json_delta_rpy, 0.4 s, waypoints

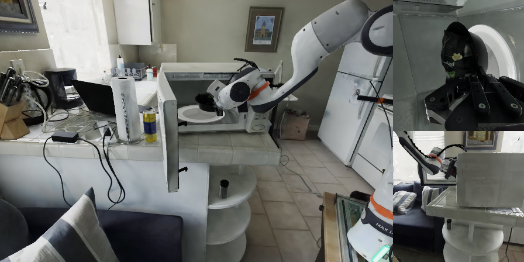R 691 -243 140, 58 -71 -41, -26 32 -91, 10. Camera 288 680 440, 44 -80 -41, -87 -49 2

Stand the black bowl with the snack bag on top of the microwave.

{"arm": {"position": {"x": -86.3, "y": 109.0, "z": 7.6}, "rotation": {"roll": 1.7, "pitch": 2.6, "yaw": -0.1}, "grip": 0.00}}
